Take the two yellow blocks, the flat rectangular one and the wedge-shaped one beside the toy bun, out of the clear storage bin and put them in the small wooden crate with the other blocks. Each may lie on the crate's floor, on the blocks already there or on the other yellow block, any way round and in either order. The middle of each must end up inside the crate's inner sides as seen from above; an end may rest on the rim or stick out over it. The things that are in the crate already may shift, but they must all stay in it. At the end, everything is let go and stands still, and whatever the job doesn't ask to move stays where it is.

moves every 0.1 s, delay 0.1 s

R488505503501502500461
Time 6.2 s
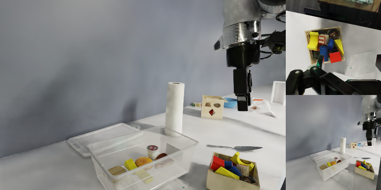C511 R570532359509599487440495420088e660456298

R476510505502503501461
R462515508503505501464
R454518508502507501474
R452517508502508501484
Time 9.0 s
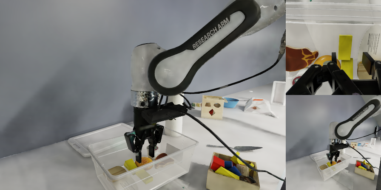C511 R504578373501600498420500440049e604458341

R496511503
R497510503
R497509503
R498509503
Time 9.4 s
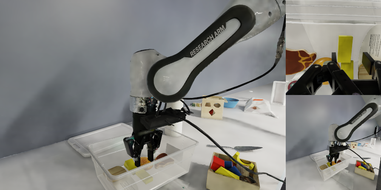C511 R503582373501600498420499440049e602459342

R498509503
R499506503
R499504503
R499501503
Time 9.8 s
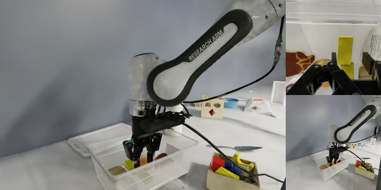C511 R503584373501600498420499440049e601460343

R499500503
R499500504
R500500504
R500500503
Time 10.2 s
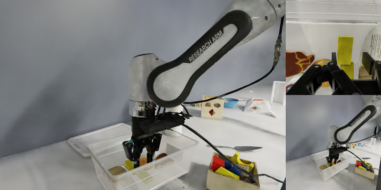C511 R503584374500600499420500440049e601460343

R501500502
hold
hold
hold
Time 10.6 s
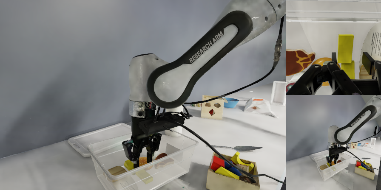C511 R502584374500600500420500441049e601460343

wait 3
R502506499500501500500
R503512498
R503513498500502500500
R502514498
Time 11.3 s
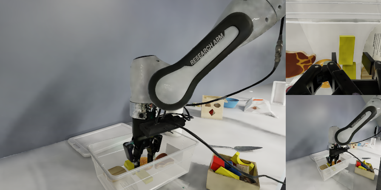C511 R504586374500600500419500441049e600460343

R500514499
R498513500
R498513500
R498513500
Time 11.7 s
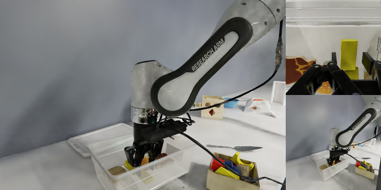C511 R504590374500600500418500442049e600460344

R498513500
R498511500
R498508500
R498505500
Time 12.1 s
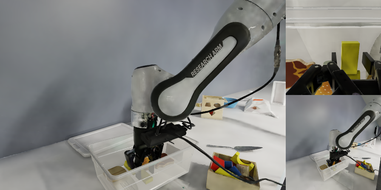C511 R504592373500600500418500442049e599461344

R498503500
R498503500
R498502501
R498502501
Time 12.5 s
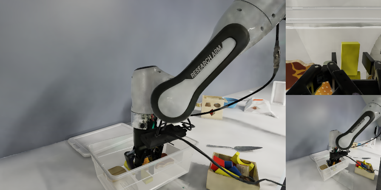C511 R504593373500600500418500442049e598462345

R498501501
R498500501
R498500501
R498499501
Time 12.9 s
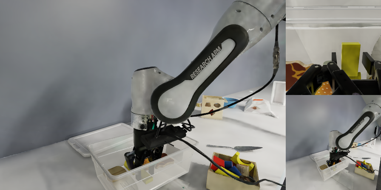C511 R504593373500600500418500442049e598462345

R498499501
hold
hold
hold
hold
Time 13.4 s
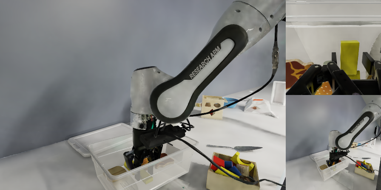C511 R503593374500600500418500442049e598462345

hold
R501500499500500500460
R501500499500500500460
R501500499500500500460
R501500499500500500465
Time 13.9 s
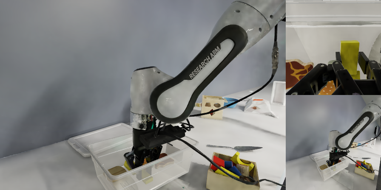C511 R503593374500600500418500442032e598462345

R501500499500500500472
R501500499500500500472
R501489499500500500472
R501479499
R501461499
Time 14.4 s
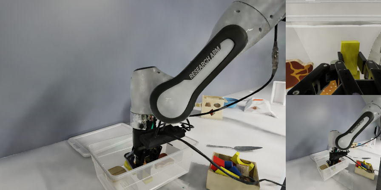C511 R503593374500600500418500442028e599461344

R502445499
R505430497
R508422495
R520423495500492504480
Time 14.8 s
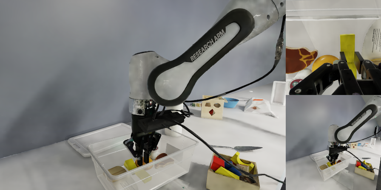C511 R503577376500600502417502444012e604458340

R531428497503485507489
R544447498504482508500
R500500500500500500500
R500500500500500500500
